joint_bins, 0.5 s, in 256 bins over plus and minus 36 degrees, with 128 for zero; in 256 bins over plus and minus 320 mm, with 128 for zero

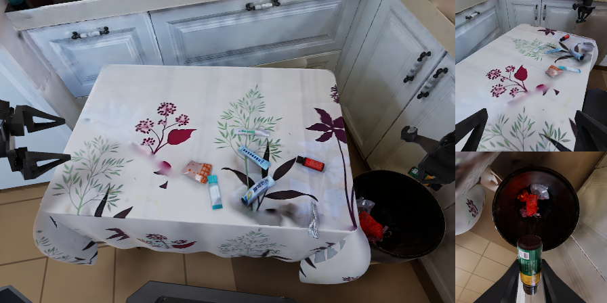R joints -120 59 129 -59 -105 56 85, 568 -494 47, 0 0 -100, 77 -64 0, 25. L joints 48 -66 -7 96 111 -34 -79, 502 333 195, 46 -79 -42, -87 -50 0, 99. Torso joints 300. Base. Camera 209 -77 677, 52 9 -85, 12 -99 -4

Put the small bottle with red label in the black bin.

129 128 121 128 128 128 134 125 128 128 128 128 128 128 128 253 128 128 128 128
